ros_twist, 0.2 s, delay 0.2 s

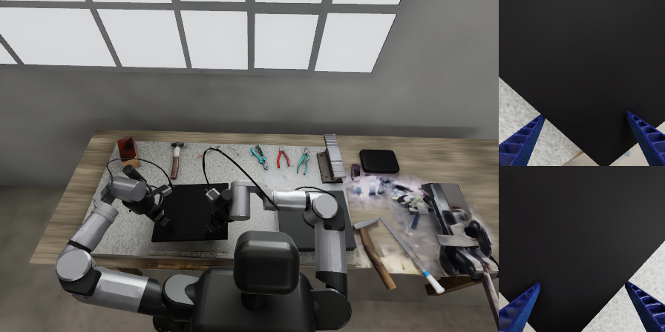R 331 147 95, 18 39 -90, 73 -67 -14, 103. L 317 379 95, 6 -21 -98, -57 -81 14, 103. Camera -105 4 1115, 57 3 -82, 4 -100 0

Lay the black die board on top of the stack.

right_twist: {linear: {x: 0.021, y: -0.231, z: 0.001}, angular: {x: -0.02, y: 0.03, z: 0.01}}
right_gripper: {position: 0.103}
left_twist: {linear: {x: 0.016, y: -0.229, z: 0.007}, angular: {x: -0.01, y: 0.00, z: 0.01}}
left_gripper: {position: 0.103}
